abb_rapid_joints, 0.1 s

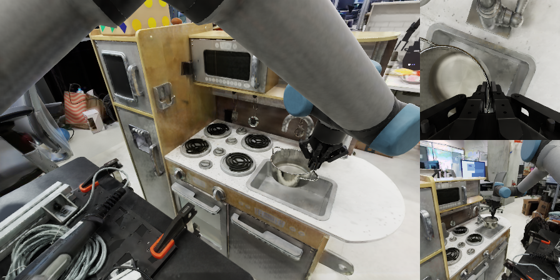R joints -211 -32 69 -127 -82 -56, 747 -258 161, 7 12 -99, 42 -90 -8, 6. Camera 195 -331 571, 63 55 -54, 63 -78 -5
MoveAbsJ [-211.4,-31.9,69.4,-127.3,-81.8,-55.9], vmax, fine, tool0;
g_MoveTo 5.7;

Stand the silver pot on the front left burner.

MoveAbsJ [-211.5,-32.1,69.4,-127.2,-81.8,-56.0], vmax, fine, tool0;
g_MoveTo 0.0;
